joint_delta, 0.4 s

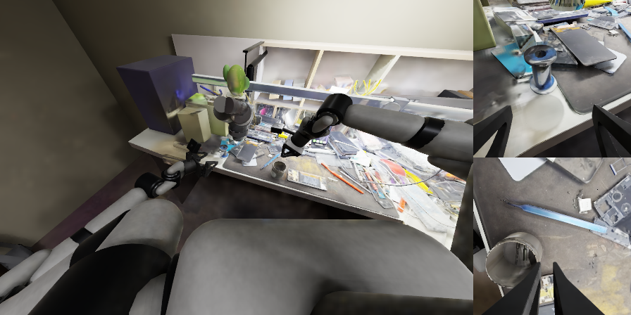R joints -50 61 -49 -125 43 67 -27, 461 -149 93, 17 26 -95, 86 -52 1, 11. L joints 34 67 21 -141 48 13 -22, 465 168 55, 68 -66 -32, -70 -71 0, 73. Torso joints 697. Base. Camera 63 58 489, 69 -1 -72, 0 -100 2

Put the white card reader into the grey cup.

R444401421660248360251516 L500500500500500500500502 B500500500
